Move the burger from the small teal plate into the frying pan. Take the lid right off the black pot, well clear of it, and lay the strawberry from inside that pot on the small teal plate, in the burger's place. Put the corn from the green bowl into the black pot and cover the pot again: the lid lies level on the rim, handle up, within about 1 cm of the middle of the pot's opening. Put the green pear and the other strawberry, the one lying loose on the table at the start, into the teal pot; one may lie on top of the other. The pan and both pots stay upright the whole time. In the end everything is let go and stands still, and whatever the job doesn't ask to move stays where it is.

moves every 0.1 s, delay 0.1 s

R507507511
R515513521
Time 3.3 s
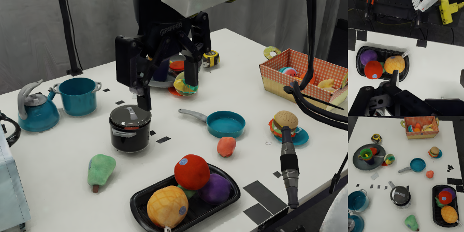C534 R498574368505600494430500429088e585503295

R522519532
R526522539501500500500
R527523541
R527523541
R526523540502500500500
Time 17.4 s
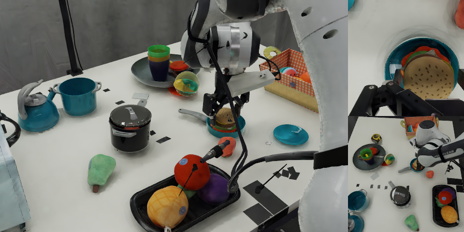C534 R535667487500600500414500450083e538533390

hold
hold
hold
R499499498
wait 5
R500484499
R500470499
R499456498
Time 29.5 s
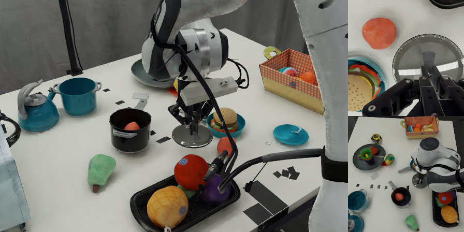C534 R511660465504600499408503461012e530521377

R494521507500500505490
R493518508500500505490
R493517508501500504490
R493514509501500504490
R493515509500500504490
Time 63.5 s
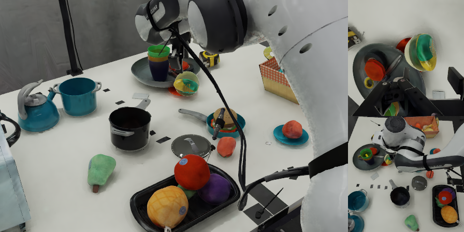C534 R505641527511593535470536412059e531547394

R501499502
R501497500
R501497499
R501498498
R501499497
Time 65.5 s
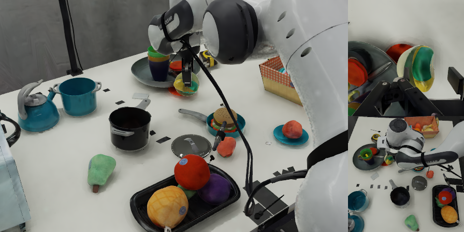C534 R509655528505596529492529405059e537557400

R493519516502497503500
R494512514501497503500
R494506511501497503500
R494503508501497503500
R494503507500498503460
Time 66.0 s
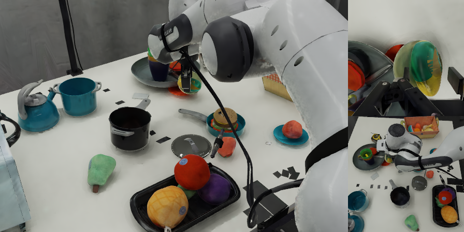C534 R509660531505595530493530405059e537565401

R494504505500498503460
R494504505500498503460
R495503505501499503461
R496501504501499502464
R497499502501500501464
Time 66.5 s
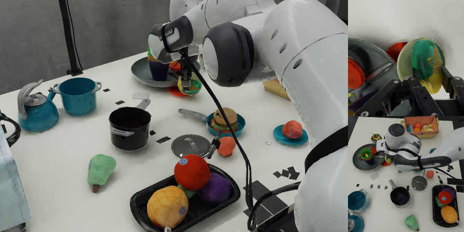C534 R508661532503595530494530405036e538568402

R497493501500500501464
R498488500
R499479499
R500473498
R501466496
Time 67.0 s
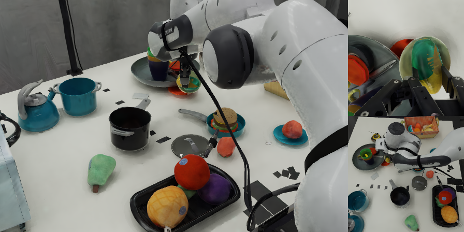C534 R507659534501595532494532405036e538568402

R502461493
R503468492
R503478490
R504489489
R504496488
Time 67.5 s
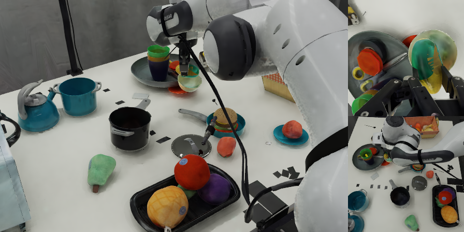C534 R506649536501595533494533406036e538564401

R504499488
R504498489
R504498489
R504500489
R504506489
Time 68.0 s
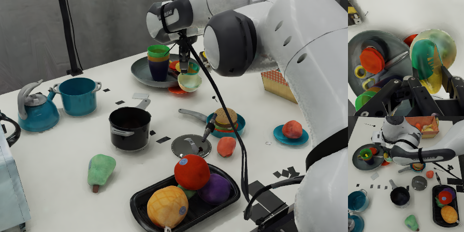C534 R506646535501594533494533406036e538562401

R504511489
R503513492
R502511496
R500505501
R499500504
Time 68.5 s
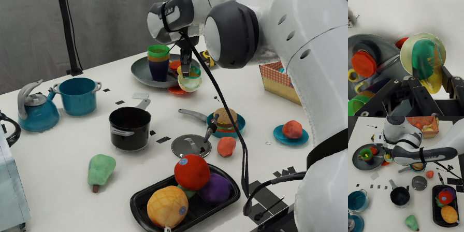C534 R507648532501596529494529405036e538559401

R499498505
R499499505
R500499504
R500499503
R500500503
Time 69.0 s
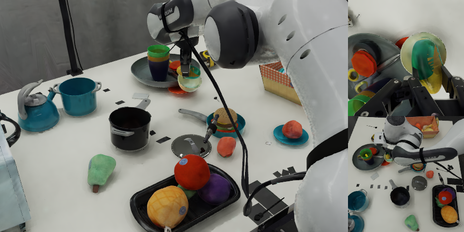C534 R507648532501595530494530405036e538559401

R500500503
R500501502
R501502502
R501503501
R501503501
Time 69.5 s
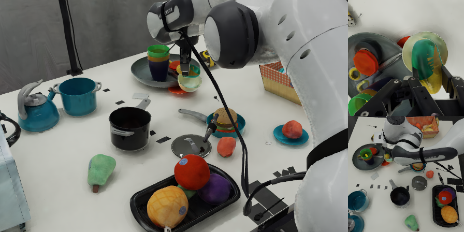C534 R507648532501595530494530405036e538559401

R501503501
R501502501
hold
hold
hold
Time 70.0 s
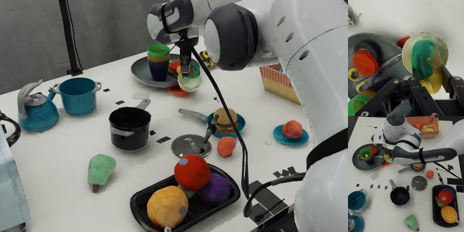C534 R507648533501595530494530405036e538560401

R495492491499503500490
R489486482498505501490
R482484470496509502490
R478483459494512503490
R478483450492513504490
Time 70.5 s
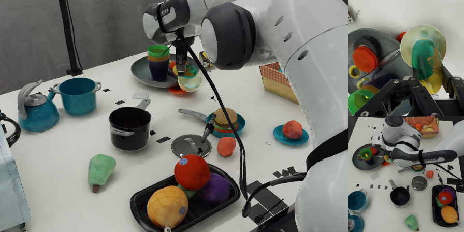C534 R503647531501595530490530405036e536558400

R480484445491514504490
R482485443490514504490
R483486442490515504490
R483487442490515504490
R482488442490515504490
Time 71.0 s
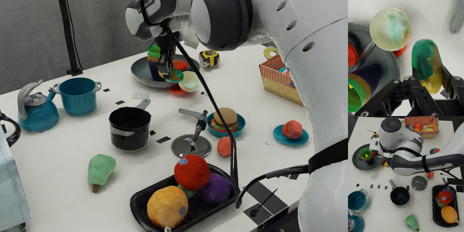C534 R492643518502597523476523406036e532547395

R481488442491515504490
R481487442491515504490
R481487442491515504490
R481487441491515504490
R481487442491515503490
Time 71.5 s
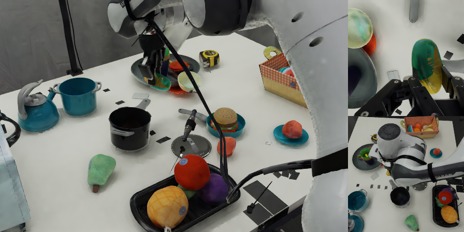C534 R483641503502599515461515409036e528539389

R481487442491515503490
R481487442491515503490
R481486443491515503490
R483491444490516502490
R484496445490516502490
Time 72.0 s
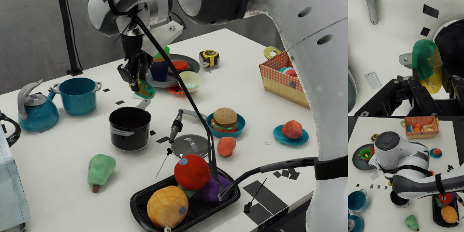C534 R473638488501600507447507416036e525533384

R489505455493512502490
R494512465495508502490
R500517474496506502490
R502519482497504502490
R502521487498504503490
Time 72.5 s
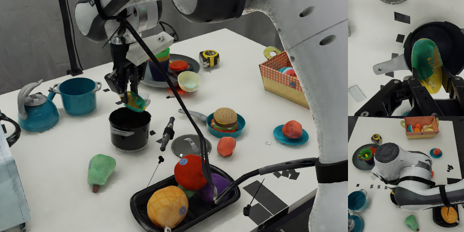C534 R468642478502600501439502421036e523531381

R500524489499504503490
R499527491499503503490
R499528491499503502490
R498527492499503503490
R498524492499503503490
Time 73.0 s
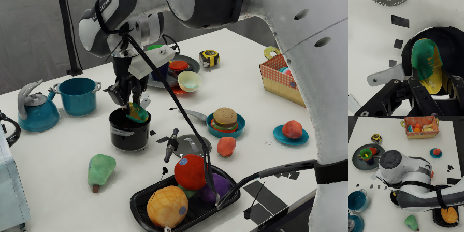C534 R469650477502600501439502421036e522533382

R497519492499503503490
R497515492498503503490
R497512492498503503490
R496510492498503503490
R496510493499503503490
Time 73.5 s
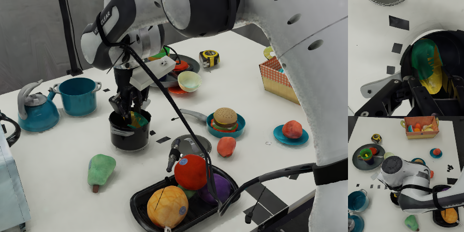C534 R470657477503600501439502421036e521537384

R495511494499503503490
R495511494499503503490
R495509494499503503490
R495506494499503503490
R495503494499503503490
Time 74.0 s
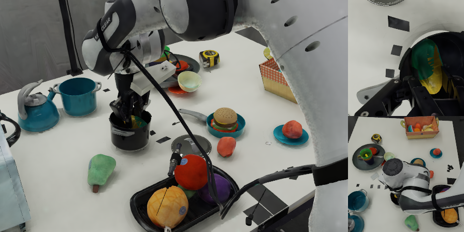C534 R470660477503600501439502421036e520538384

R495502494499503503490
R495501494499503503490
R495501494498503503514
R496501494499503503510
R497501494499502502510
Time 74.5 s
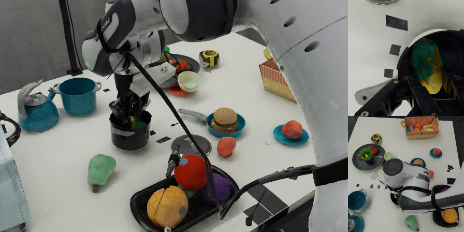C534 R469661476501600501437501422039e520538384

R499501495
R501500496
R502499498
R502498499
R502497499
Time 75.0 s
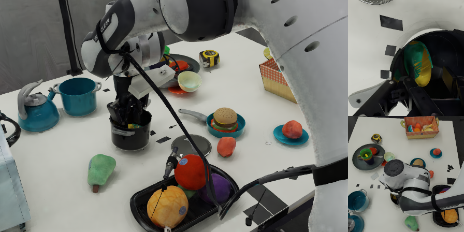C534 R468661475500600500436500423046e520538384

R501497499
R500497498
R500497498
R501497498
R501497499
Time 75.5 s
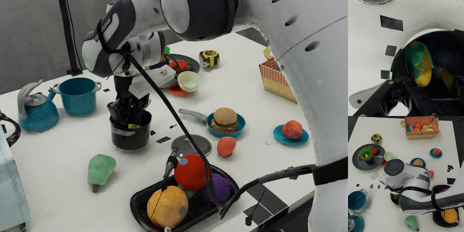C534 R468661475500600500436500423046e520538385

R501498499
hold
hold
hold
hold
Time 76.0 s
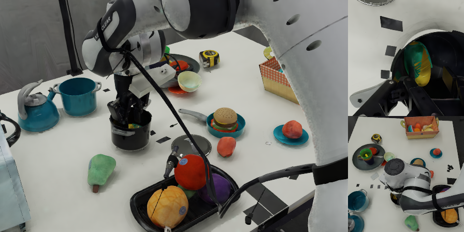C534 R468661475500600500436500423046e521537384

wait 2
R500491500
R500483500
R501474500
R502469499
R504465497
R507462496
R520468494499504499494
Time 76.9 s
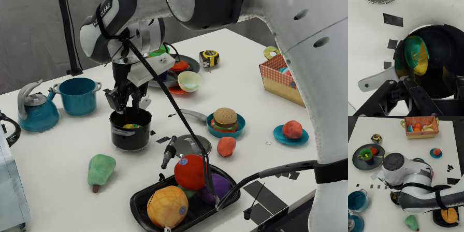C534 R467651476498600501436499423046e522533382

R532474493499508498494
R544486492499513498494
R550496490499516498500
R551503489499515499500
R549506489500514500500
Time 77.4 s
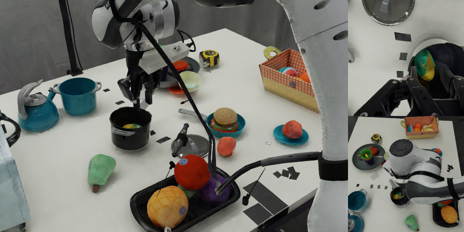C534 R479644474500600500429500430040e527525378

R548506490500514501500
R546505490500514501500
R532502493501511500500
R528501494501511500500
R524502495501511500500
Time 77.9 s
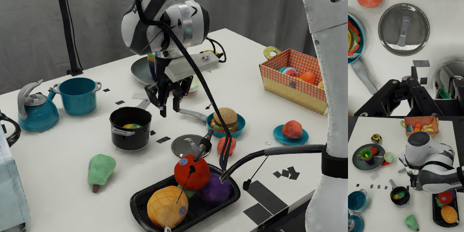C534 R496647470500600499419499441040e532519376

R524503496501511501500
R519502498501508501500
R517502499501508500500
R514501500501509500500
R511501500501509500500
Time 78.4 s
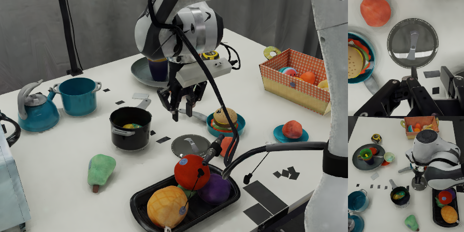C534 R504649468500600499414499449040e535517375

R510501501501508501500
R509501501501508501500
R509500502501508500500
R509500502501507500500
R508499502501507500500
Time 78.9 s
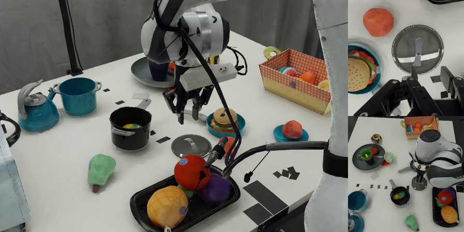C534 R508651467500600499410499456040e535517375

R506498503501505500500
R503497503501504501500
R501497503501503501500
R500497504
R500497504
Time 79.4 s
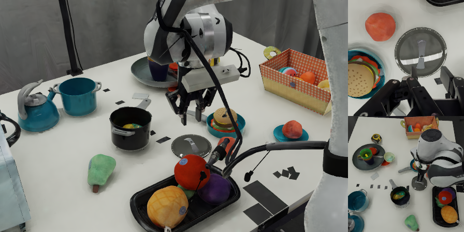C534 R509652467500600499409499459040e535517375

R500496504
R501497503
R501498502
R500499501
hold
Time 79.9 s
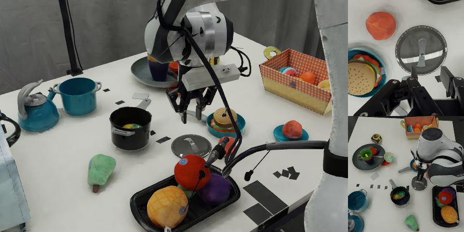C534 R510651467499600500408499461040e536516375

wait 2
R500513499
R501526497
R502538497
R501547497
R499546500
R498541503
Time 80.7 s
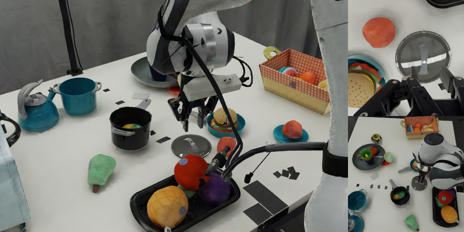C534 R511658465499600500407499463040e535518376

R497535505
R497530507
R496522508
R495516509
R495511509
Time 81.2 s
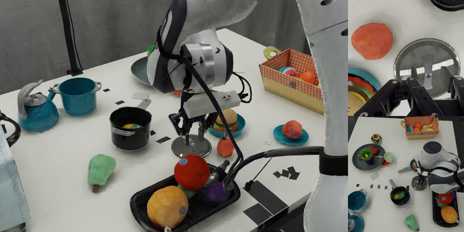C534 R511667464500600500407500463040e533523380

R495509508
R495509507500497501460
R496509507500497501460
R497509506500498500463
R498508505500499500481
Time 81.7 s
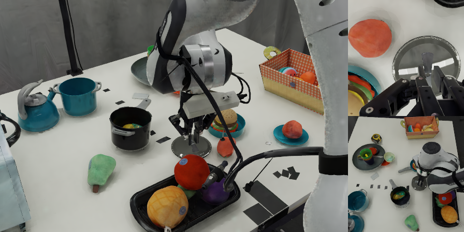C534 R510668465499600500407500462011e533524381

R500507503
R501507500
R501499498
R501491498
R501476498
R501462497
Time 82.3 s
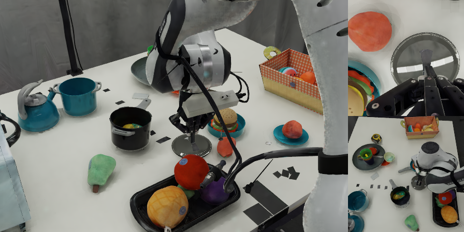C534 R510668467499600501408499462000e533524381

R502463496
R504467494
R505475492
R506482491
R506487491
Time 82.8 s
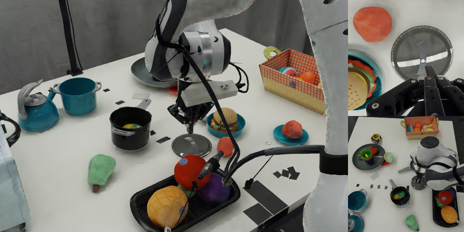C534 R509661468498600500408498462000e534522380

R505491492
R503494494
R502497497
hold
R500501502
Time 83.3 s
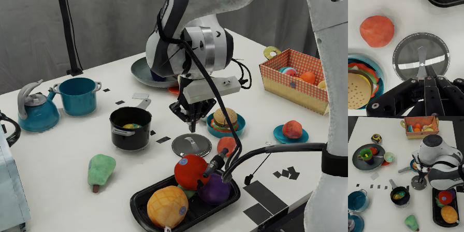C534 R510658466499600500408499461000e534519377

R500502503
R499502503
R499502503
R499502503
R499502503
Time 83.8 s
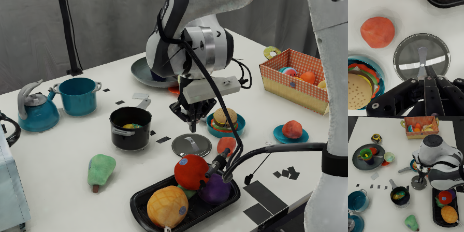C534 R510658465500600500408500461000e535519377

R499502503
R499502503
R499507504500499500534
R500512505500498500534
R500517506500497500531
R500522507500497500517
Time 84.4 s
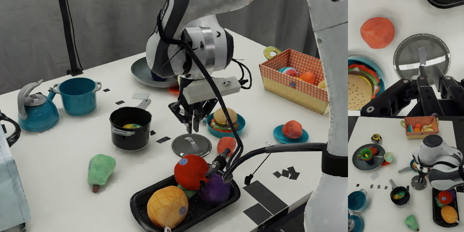C534 R511658465500600500408500461023e534519377

R499524508500496500500
R499524508500496501500
R498519507501497501500
R497517507501497502500
R497514506500497502500
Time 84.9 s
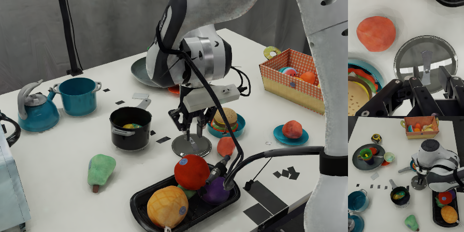C534 R511665466501600499408501461034e533523380

R497514505500497502500
R497512505500498502500
R498513505500498502500
R497514505500498502500
R497512505500498502500
